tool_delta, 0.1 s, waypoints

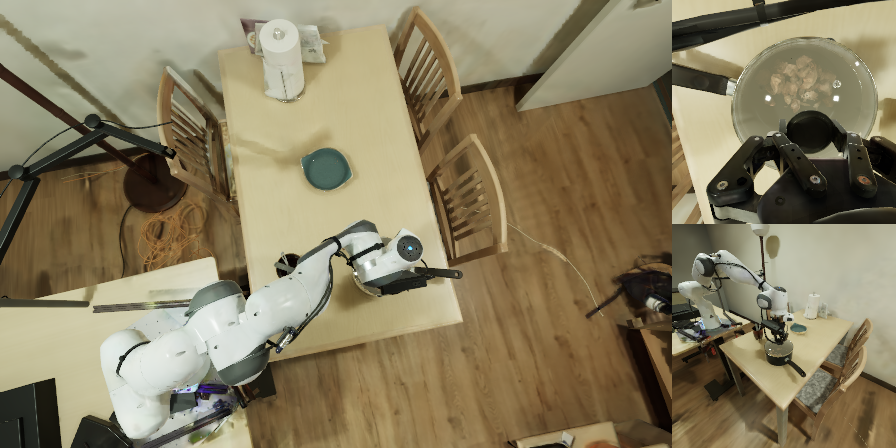R 171 1224 146, -5 100 0, -98 -5 -20, 55. Camera 1368, 1 97 23, 100 -1 0

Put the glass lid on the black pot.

R503514500506500500460
